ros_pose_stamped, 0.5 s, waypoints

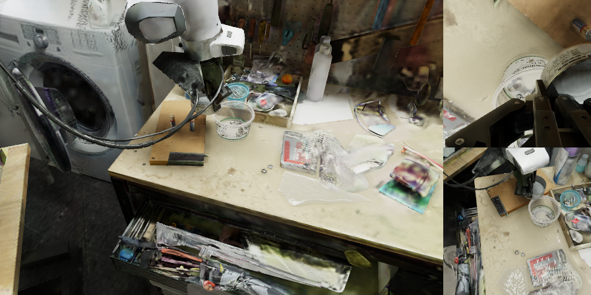R 715 -69 119, 18 8 -98, -34 94 2, 4. Camera 505 -723 617, 24 69 -68, 95 -32 1
pose: {position: {x: 0.7150, y: -0.0688, z: 0.1187}, orientation: {x: -0.169, y: 0.981, z: 0.026, w: 0.095}}
gripper: {position: 0.0045}

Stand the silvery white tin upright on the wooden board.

pose: {position: {x: 0.6862, y: 0.0132, z: 0.1134}, orientation: {x: -0.303, y: 0.948, z: 0.032, w: 0.096}}
gripper: {position: 0.0000}
